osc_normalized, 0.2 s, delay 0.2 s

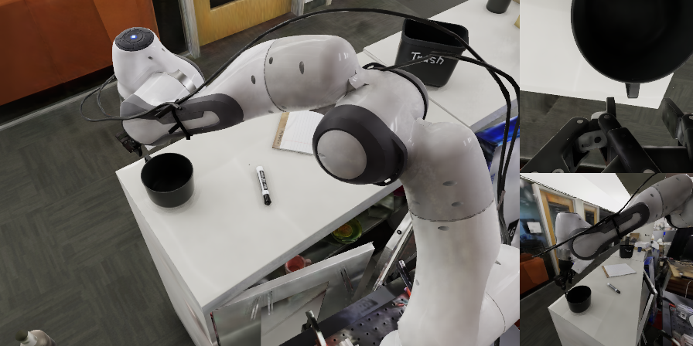R 684 319 127, 18 8 -98, -30 95 3, 45. Camera -69 403 922, 54 -29 -79, -47 -88 0

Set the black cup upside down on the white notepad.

[0.004, 0.003, -0.003, -0.002, 0.011, 0.003, -0.07]
